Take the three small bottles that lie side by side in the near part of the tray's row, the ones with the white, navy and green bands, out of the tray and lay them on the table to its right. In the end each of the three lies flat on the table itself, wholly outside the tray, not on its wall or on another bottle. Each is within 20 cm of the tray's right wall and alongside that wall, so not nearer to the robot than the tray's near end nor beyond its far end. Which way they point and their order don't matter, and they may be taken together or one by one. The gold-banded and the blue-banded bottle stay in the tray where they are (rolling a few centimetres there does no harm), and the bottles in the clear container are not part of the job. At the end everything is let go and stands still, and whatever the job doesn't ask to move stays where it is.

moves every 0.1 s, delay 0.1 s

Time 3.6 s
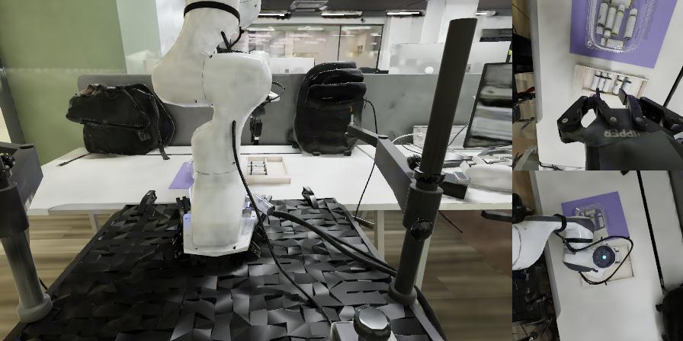C520 R495577542493600498483501599048e479437455

R511534516501512495500
R509523514501509496500
R507519513501510496500
R506515511501511496500
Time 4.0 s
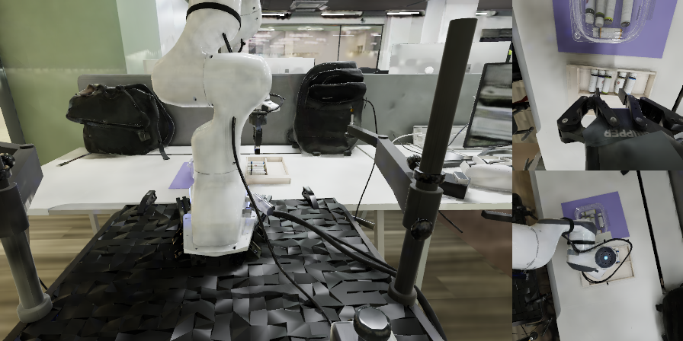C520 R497587545496600498494501600048e480442462

R506513510501512496500
R505513509501511496500
R505511509501509496500
R504510509501506497500
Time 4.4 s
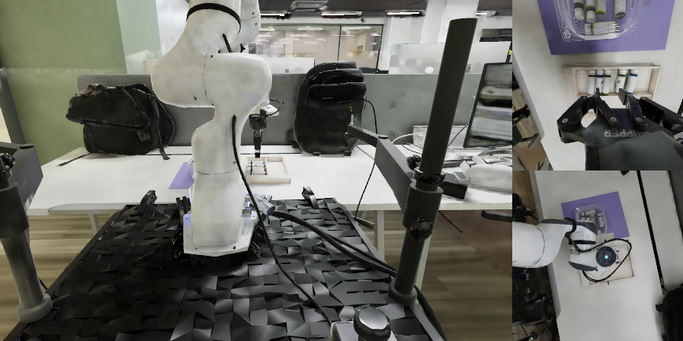C520 R498591545497600499504501600048e479444465

R504510508501504497500
R504510508501503498500
R504508508501502498500
R504506508
